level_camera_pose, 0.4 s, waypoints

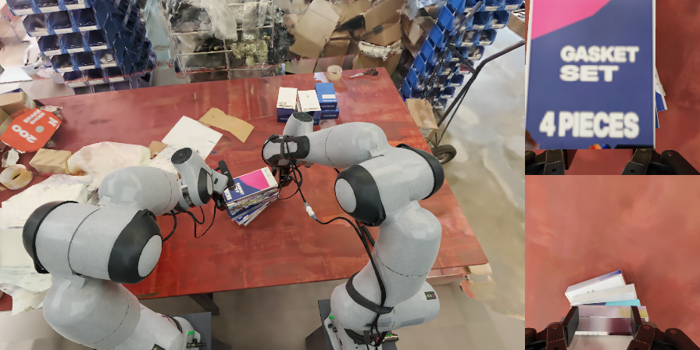R 36 995 643, -23 97 -10, 40 0 -92, 60. L -182 993 547, 22 97 8, 41 -1 -91, 58. Camera 1090, -2 83 56, 100 2 0
R509749411477597490540500408060 L455748387522597508541499409058

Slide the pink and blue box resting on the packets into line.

R508753411477597490540500408059 L457752388522597510539501408058
